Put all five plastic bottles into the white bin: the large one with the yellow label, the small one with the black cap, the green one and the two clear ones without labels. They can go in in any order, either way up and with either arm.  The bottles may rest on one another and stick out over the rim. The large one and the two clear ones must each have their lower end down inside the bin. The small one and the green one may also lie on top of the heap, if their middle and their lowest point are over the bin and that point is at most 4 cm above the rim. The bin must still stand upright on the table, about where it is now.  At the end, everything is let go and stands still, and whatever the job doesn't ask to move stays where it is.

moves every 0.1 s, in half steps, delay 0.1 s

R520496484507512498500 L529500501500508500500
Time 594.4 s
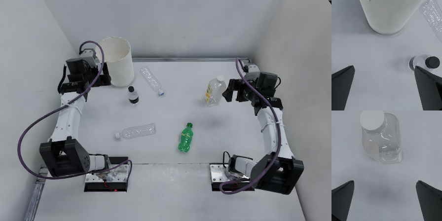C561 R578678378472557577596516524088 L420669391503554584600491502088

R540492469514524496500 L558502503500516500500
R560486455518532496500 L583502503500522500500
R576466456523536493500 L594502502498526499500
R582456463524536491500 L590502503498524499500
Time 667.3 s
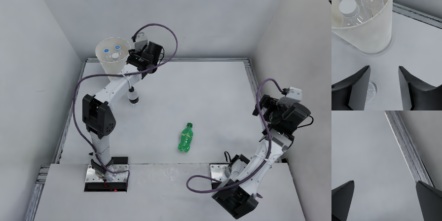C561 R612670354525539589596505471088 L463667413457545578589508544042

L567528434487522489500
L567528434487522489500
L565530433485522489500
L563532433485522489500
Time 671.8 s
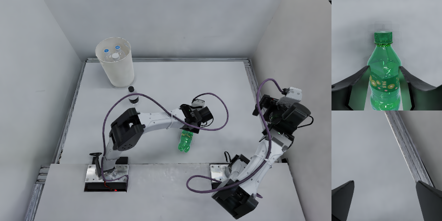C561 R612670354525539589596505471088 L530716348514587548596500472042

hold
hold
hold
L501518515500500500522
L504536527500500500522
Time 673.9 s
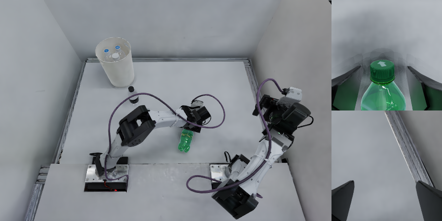C561 R612670354525539589596505471088 L532730356514587547596499473064

L495504509
L495504509
L496504507
hold
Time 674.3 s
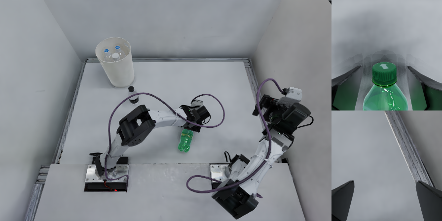C561 R612670354525539589596505471088 L532730357514587547596500472064

hold
L503498499
L503498499
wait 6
L503498499501498498460
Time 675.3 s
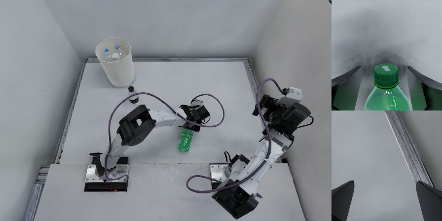C561 R612670354525539589596505471088 L531731357513587547596500472064

L503498499501498498460
L503498499500498500460
L500498500500498500472
L500498500500498500473
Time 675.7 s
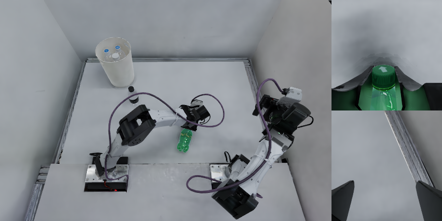C561 R612670354525539589596505471088 L532731357514587547596500472028

L500498500500498500473
hold
hold
hold
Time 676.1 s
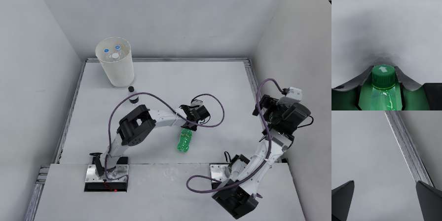C561 R612670354525539589596505471088 L532731357514587547596500472028

hold
L494470506503514503490
L490442511507528504490
L480418521508540507490
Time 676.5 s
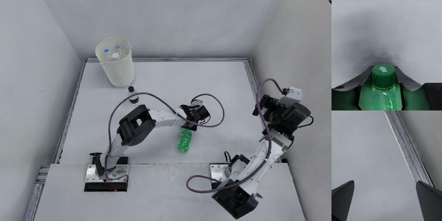C561 R612670354525539589596505471088 L531731357513587547596501471028

L473394531511546506490
L464378543512546502490
L456376548515544501490
L453390545513544505490
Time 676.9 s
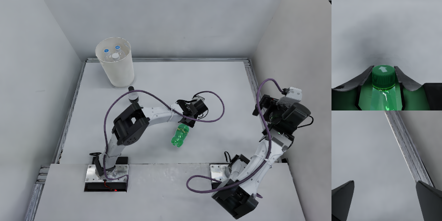C561 R612670354525539589596505471088 L528721361518586547589505456028

L449404540515544507490
L445416536513544511490
L445416538514544509490
L442414540514544509490
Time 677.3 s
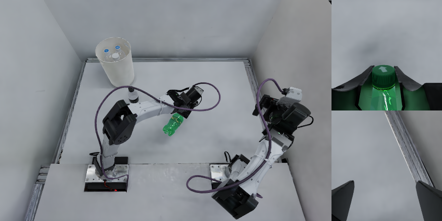C561 R612670354525539589596505471088 L522709369524584549581510442028

L442412540516542508490
L444410540517542506490
L446408541520542505490
L446406541521542505490
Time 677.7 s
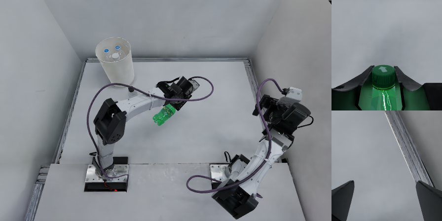C561 R612670354525539589596505471088 L513700376528583549571517431028

L447404543523542506490
L450400542524542504490
L454398543527542503490
L453394545528542503490
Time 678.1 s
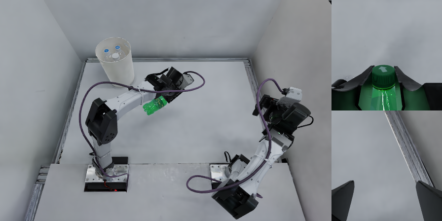C561 R612670354525539589596505471088 L504692383531581550559525423028

L453392545531542502490
L454390543531540502490
L454390543533540503490
L454392541535540503490
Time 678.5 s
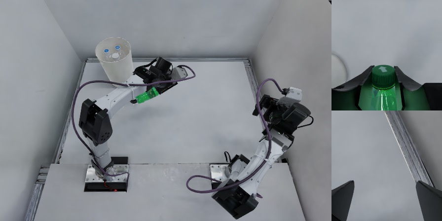C561 R612670354525539589596505471088 L496683391535577553547534418028

L452392541535542503490
L452394541536540506490
L452392541538540507490
L454392541540540507490
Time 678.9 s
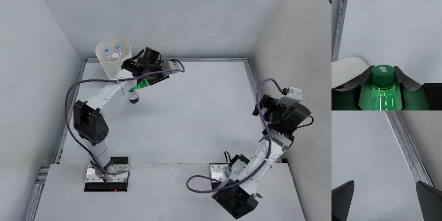C561 R612670354525539589596505471088 L487674398539573556534545417028

L454394541540540507490
L454396543542540508490
L453398545544540508490
L452406547544540508490
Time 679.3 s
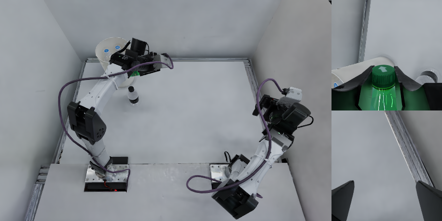C561 R612670354525539589596505471088 L478665406543568560521557421028

L455410550544540508490
L456414555544540507490
L459424558542540506490
L460442562539542503490
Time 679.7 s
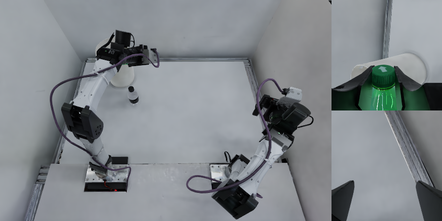C561 R612670354525539589596505471088 L467656414547560564508569428028

L460458567536542500490
L481468550530536498490
L485468544530536493490
L493464538529536491490
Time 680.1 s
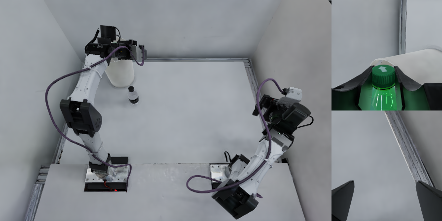C561 R612670354525539589596505471088 L457655423553556564500575434028

L491460539529534489490
L492462531527528490490
L494470525523524489490
L502470518523524489490
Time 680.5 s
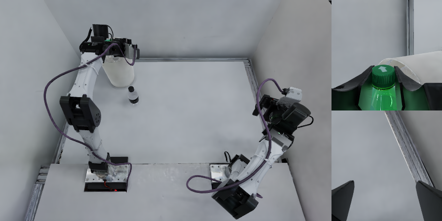C561 R612670354525539589596505471088 L453655428561550562497579439028

L502470518521524488490
L498474518520522490490
L498476518520520492490
L499474516520520492490
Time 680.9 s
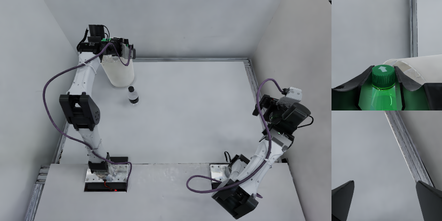C561 R612670354525539589596505471088 L452656430566546559497581441028

L501470515520520492490
L499468515520518492490
L502468511517516493490
L504468506516514495490
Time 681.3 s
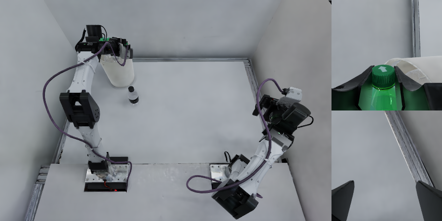C561 R612670354525539589596505471088 L450657432569543558497582443028

L509468503516512495490
L511468499514512496490
L508470501514510496490
L507472498514510496490
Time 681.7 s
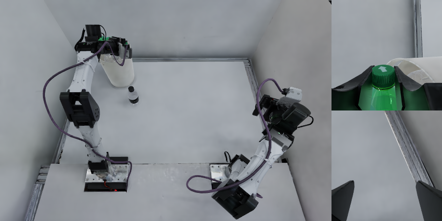C561 R612670354525539589596505471088 L450656433570542557496583444028

L506474500512510496490
L503480499510506497490
L503486499504504499490
L501492498
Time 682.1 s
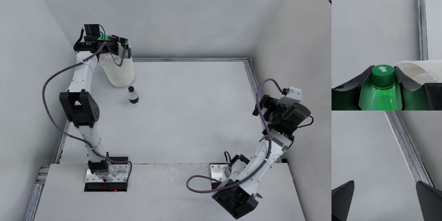C561 R612670354525539589596505471088 L451654433573538556496585448028

L501494498
hold
hold
L501506498
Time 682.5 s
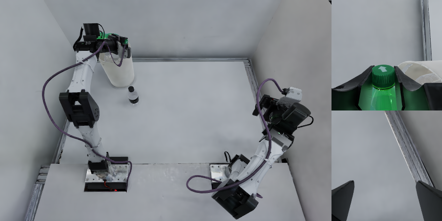C561 R612670354525539589596505471088 L451652433574537557495587450028

L499508497
L499510497
L501508498
L500506500
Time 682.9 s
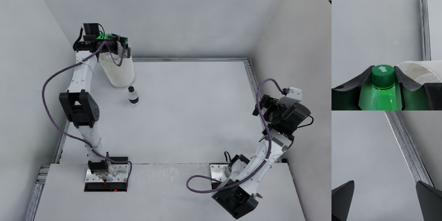C561 R612670354525539589596505471088 L451652433574537556495586449028

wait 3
L499524502
L499542502
L499554504
L499538502
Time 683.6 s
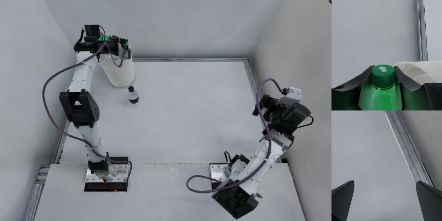C561 R612670354525539589596505471088 L451657433574539555495585447028

L499512502510498501490
L499502502512498502490
L498506499510498501490
L499498497510498501490
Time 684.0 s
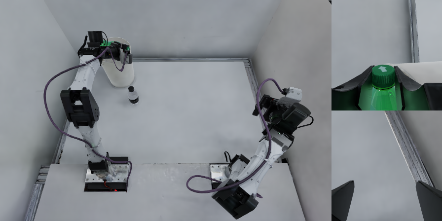C561 R612670354525539589596505471088 L451665433574540554495583445028

L499492497512498502490
L499490497512498502490
L499490496510498501490
L499490496510498501490
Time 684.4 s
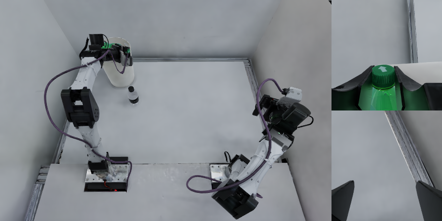C561 R612670354525539589596505471088 L451667433574539555495584446028

L500492494508498501490
L500492494
L498492493
L498492493
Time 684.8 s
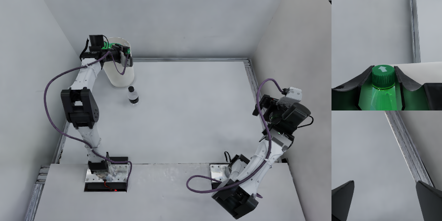C561 R612670354525539589596505471088 L451667434574538556495585448028

L499490491
L499492491
L498492493
L499492496
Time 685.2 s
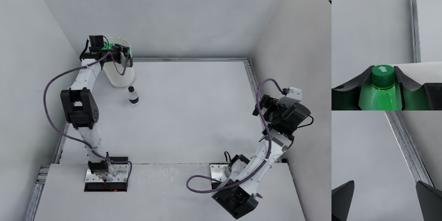C561 R612670354525539589596505471088 L451667433574538556495586449028

L500492500
L500492500
L502494501
L502494501
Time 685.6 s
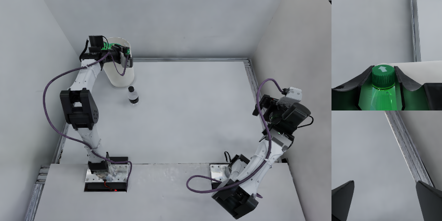C561 R612670354525539589596505471088 L451667433573538557495586449028

hold
hold
hold
L500498500500500500515
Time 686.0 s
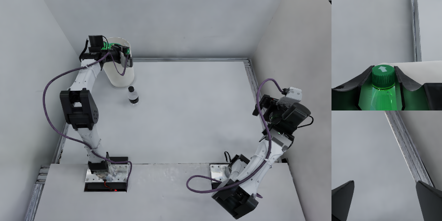C561 R612670354525539589596505471088 L451667433573538557495586449028

L500498500500500500515
L500498500500500500514
hold
L500504500
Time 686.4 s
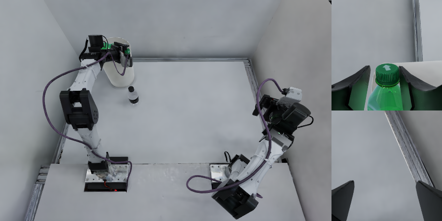C561 R612670354525539589596505471088 L451666433573537557495587450042

L500504500
L500504500
L500504500
L500504500
L500504500
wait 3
L512490479
L523480457
L533468435496498499500
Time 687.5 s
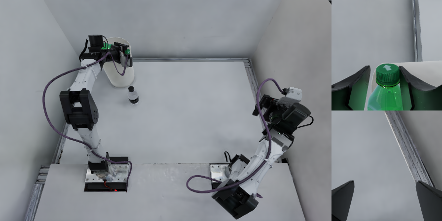C561 R612670354525539589596505471088 L451666432573537557496586449042

L542460421494496498500
L533464429487486495500
L517484438475476492500
L495518441461470489500
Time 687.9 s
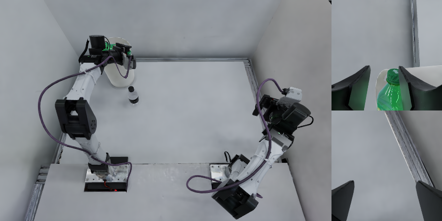C561 R612670354525539589596505471088 L456657422572537558498586449042

L481546439451468488500
L473564432445472488500
L473568425443474487500
L473570425443476487500
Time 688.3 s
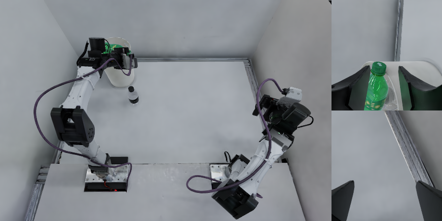C561 R612670354525539589596505471087 L455659413566545560510574434042

L473574425443476487500
L469578430444476490500
L466582433444474490500
L465582435444474491500
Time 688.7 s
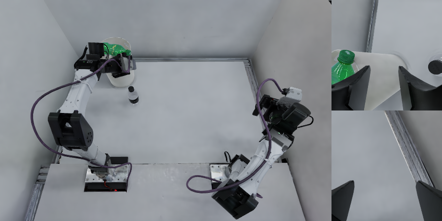C561 R612670354525539589596505471088 L452666403563555554521556420042

L466582438444474491500
L469578443448476493500
L473576449451478494500
L478570459457482496500
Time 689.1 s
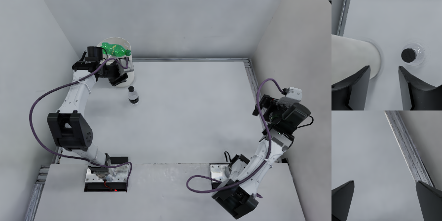C561 R612670354525539589596505471088 L448674396560564548532535412042

L482566466461482497500
L483564475463484496500
L484564480465484497500
L484562484467486497500
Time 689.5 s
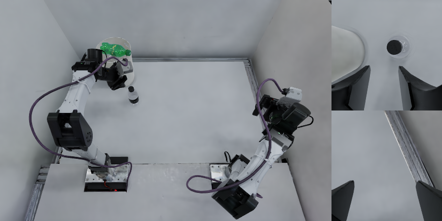C561 R612670354525539589596505471088 L446678391557570543539522411042

L486554487473488497500
L488550492472484497500
L489546494470482494500
L489548496467478493500
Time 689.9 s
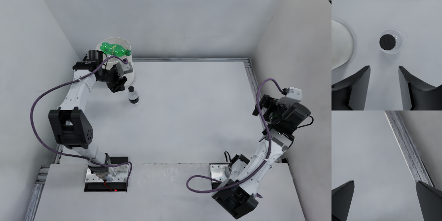C561 R612670354525539589596505471088 L445683390556574539545512412042

L489538501474482495500
L490524503484488497500
L492514504492494497500
L494510506494496498500
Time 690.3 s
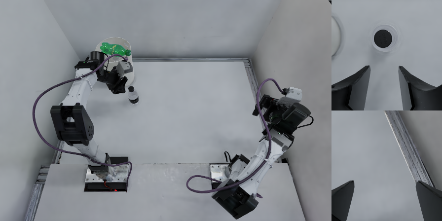C561 R612670354525539589596505471088 L445687389554577534552502414042

L494510506
L494510506
L494512504
L497512503
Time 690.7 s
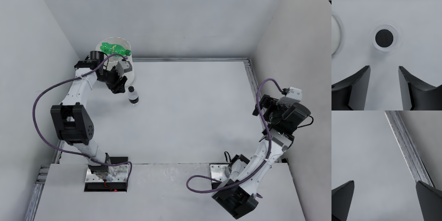C561 R612670354525539589596505471088 L444687389554577534553501415042

L499506502
hold
hold
hold
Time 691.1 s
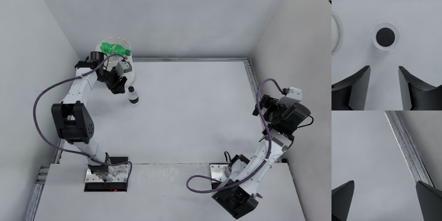C561 R612670354525539589596505471088 L444689389554577533553499415042

hold
L516512508502502501522
L532526517502502501522
L543538523503502499517
L544546526
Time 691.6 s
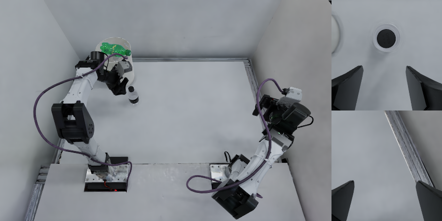C561 R612670354525539589596505471088 L445689390554577534553500415064

L539548522
L523540514
L520534511
L518532508
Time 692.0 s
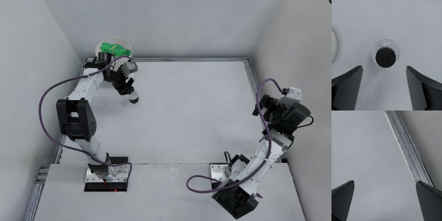C561 R612670354525539589596505471088 L450693393555576534553500415064

L519534506
L520538505
L518538502
L518538504
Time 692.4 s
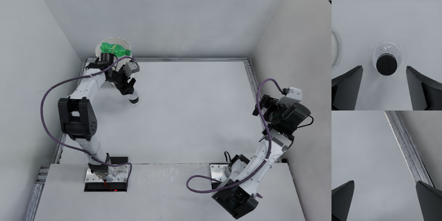C561 R612670354525539589596505471088 L452695395555576535553500415064

L518534504
L514530503
L509526499
L506524496
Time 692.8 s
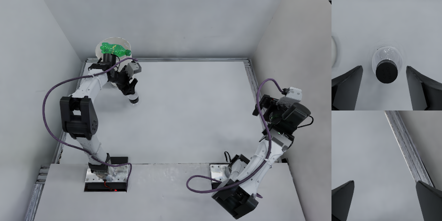C561 R612670354525539589596505471088 L453697396555576535553500415064

L506522494
L506518494
L504508499
hold
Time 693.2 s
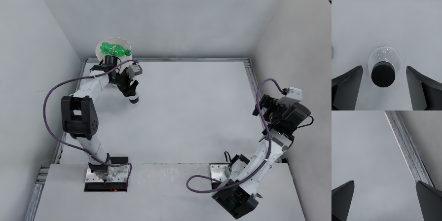C561 R612670354525539589596505471087 L454699395555577534553500415064

hold
hold
L499502497500502500460
L499502497500502500460
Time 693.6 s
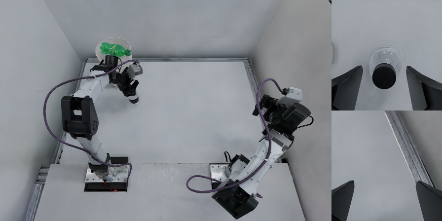C561 R612670354525539589596505471087 L454699395554576534553501415059

L499502497500502500460
L501500498500502500472
L501500498500502500473
L501500498500502500473
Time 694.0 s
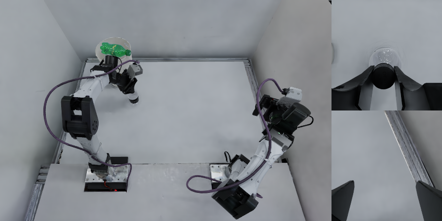C561 R612670354525539589596505471087 L454699395554577534553500415028

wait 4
L503472497508498501490
L503442497516496503490
L504414493524492504490
L506388494533490503490
L510372491537488502490
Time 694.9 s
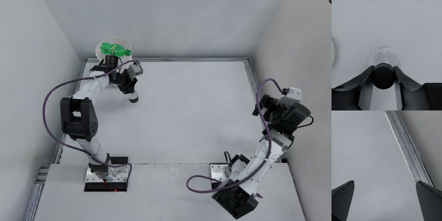C561 R612670354525539589596505471087 L455696394553576537553504415028

L511370493540486501490
L513380494538486500490
L513388492537486498490
L515390492537486496490
